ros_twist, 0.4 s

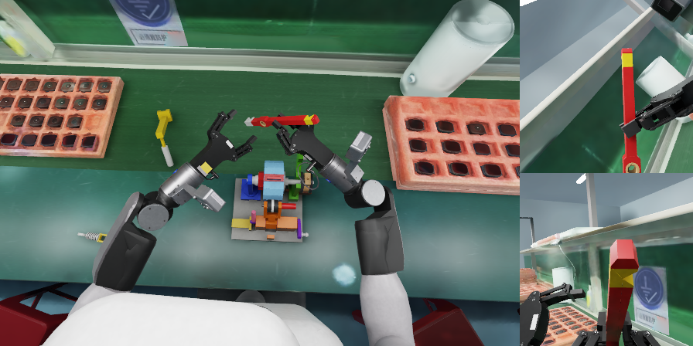R 449 -64 310, 54 79 29, 84 -53 -10, 14. L 439 21 293, 73 -67 9, -41 -55 -73, 70. Camera 142 -32 841, 33 1 -94, 4 -100 0

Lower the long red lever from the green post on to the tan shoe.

right_twist: {linear: {x: 0.000, y: 0.000, z: 0.000}, angular: {x: 0.00, y: 0.00, z: 0.00}}
right_gripper: {position: 0.000}
left_twist: {linear: {x: -0.002, y: -0.015, z: -0.012}, angular: {x: 0.45, y: 0.50, z: -0.09}}
left_gripper: {position: 0.070}
